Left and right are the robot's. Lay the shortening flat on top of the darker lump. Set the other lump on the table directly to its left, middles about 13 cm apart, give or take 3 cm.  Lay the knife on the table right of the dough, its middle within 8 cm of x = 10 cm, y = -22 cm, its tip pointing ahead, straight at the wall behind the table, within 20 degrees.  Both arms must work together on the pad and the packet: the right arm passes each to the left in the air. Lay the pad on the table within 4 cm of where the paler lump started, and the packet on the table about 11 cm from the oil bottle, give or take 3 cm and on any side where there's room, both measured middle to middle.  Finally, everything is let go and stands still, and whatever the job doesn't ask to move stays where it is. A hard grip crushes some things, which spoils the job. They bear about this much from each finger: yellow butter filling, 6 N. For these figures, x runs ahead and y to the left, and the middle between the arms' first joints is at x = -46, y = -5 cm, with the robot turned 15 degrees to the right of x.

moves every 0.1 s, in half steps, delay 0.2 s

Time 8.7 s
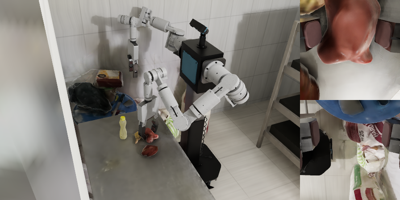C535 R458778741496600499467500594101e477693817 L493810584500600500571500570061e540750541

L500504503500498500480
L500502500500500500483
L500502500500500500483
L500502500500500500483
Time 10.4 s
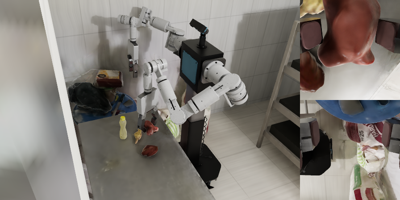C535 R458778741496600499467500594101e477693817 L493789585500600500571500571058e534739545

L499488501
hold
hold
hold
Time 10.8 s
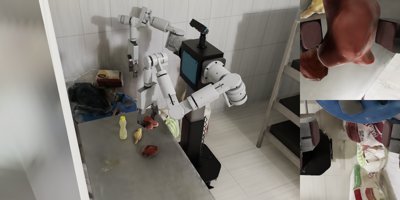C535 R458778741496600499467500594101e477693817 L492786585500600500571500571058e534735544

hold
L502504483501500499490e505502488
L511514434504500496490e520512454
L524522374505500494490e542522411
L542528331505498494490e565526386
L557526307504496496490e584526374
L570518305503498497490e595518379
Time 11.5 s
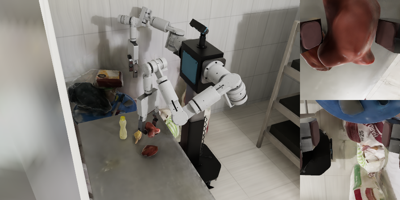C535 R458778741496600499467500594101e477693817 L497790562503600504571495570058e542738530

L577508322e595508394
L569502360e582502420
L546498415e553498453
L519498466e519498482
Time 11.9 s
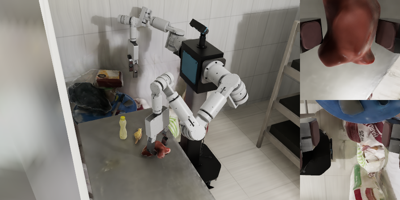C535 R458778741496600499467500594101e477693817 L513792524505600505570493571058e558741510

L504500493
hold
hold
hold
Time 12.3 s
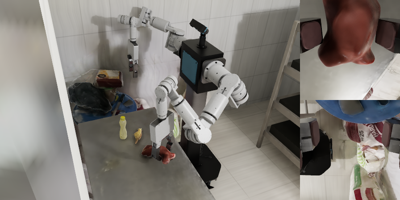C535 R458778741496600499467500594101e477693817 L516792520505600505570493571058e565744505

L497540500e513524501
L497614500e543570500
L506626500e551576500
L511566502e527538500
L506514500
hold
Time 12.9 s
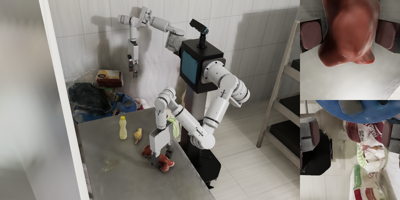C535 R458778741496600499467500594101e477693817 L515811521505600505571493570058e570752506

hold
hold
R500500500500500500460 L500500500500500500538
R500500500500500500460 L500500500500500500538
R500500500500500500495 L500500500500500500521
